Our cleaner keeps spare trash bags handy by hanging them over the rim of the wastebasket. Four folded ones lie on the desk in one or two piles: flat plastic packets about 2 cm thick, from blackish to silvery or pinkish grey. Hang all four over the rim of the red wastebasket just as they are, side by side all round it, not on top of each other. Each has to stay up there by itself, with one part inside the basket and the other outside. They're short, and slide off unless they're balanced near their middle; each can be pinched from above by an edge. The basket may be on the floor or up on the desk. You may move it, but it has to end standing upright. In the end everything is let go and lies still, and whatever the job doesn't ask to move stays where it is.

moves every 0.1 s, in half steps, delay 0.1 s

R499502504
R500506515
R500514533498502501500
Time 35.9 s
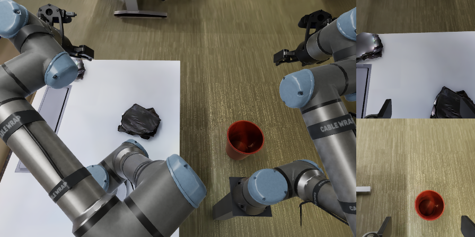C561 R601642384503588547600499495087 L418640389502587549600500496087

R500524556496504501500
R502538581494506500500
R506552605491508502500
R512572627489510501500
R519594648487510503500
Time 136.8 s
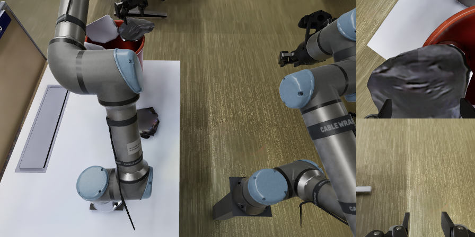C561 R601642384503588547600499495044 L455665470500600500420500440087

L507544504
L505546503
L504550501
L502542501
L502538501
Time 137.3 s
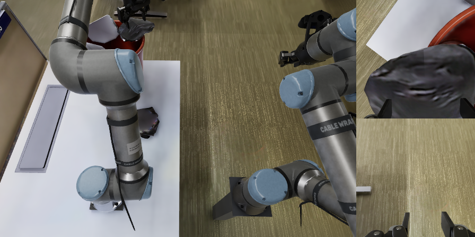C561 R601642384503588547600499495044 L456672471500600500421500439087

L502534499
L502528499
L502524499
L502516501500500500488
L502512499500500500488
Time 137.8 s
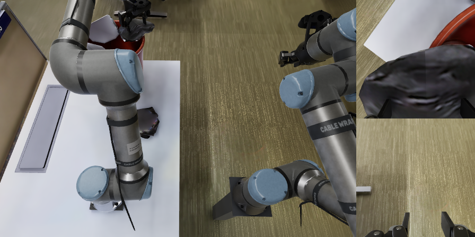C561 R601642384503588547600499495044 L456677471500600500421500439087

L501506498500500500479
L501504498500500500479
L501500498500500500479
L500496500500500500485
L500496500499500502489
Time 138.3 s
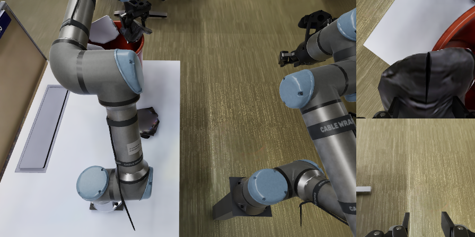C561 R601642384503588547600499495044 L456678471500600500421500439069

L500494500499500502493
L500492500499500502513
L502488501500500500516
L502460501500500500515
L502430501500500500516
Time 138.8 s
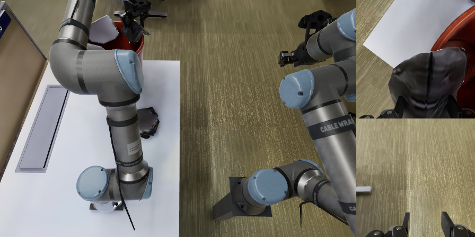C561 R601642384503588547600499495044 L456676471500600500421500439064

L486406492500510500473
L467390483500522500465
L459396475500528500466
L454404469500532500466
L465430474500526500476
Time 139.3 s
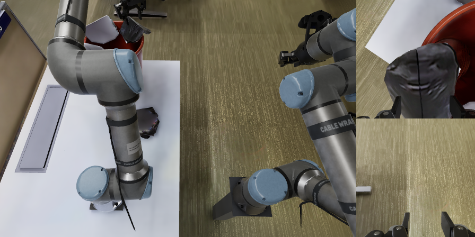C561 R601642384503588547600499495044 L453664469500600500417500445058

L476454481500518500491
L486474490500510500500
L493486496
L496492499
L498494499
